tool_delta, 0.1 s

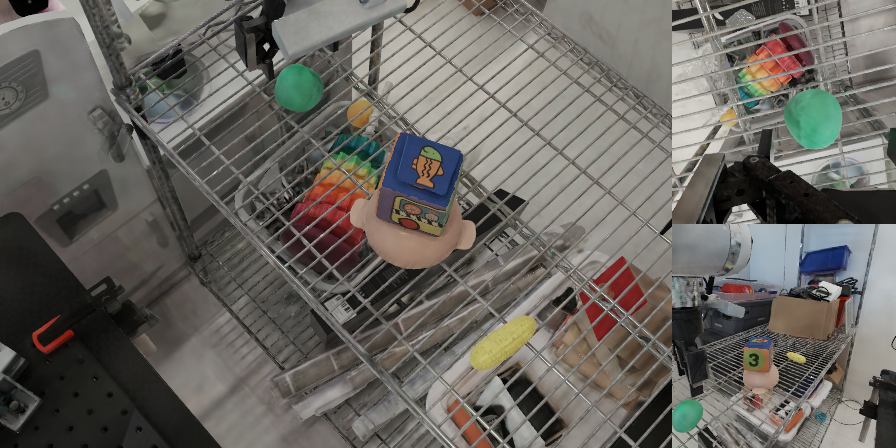R -43 740 580, -1 100 3, -87 1 -48, 83. Camera 852, 0 90 44, 100 0 0

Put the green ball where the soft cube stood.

R488497509499503504501
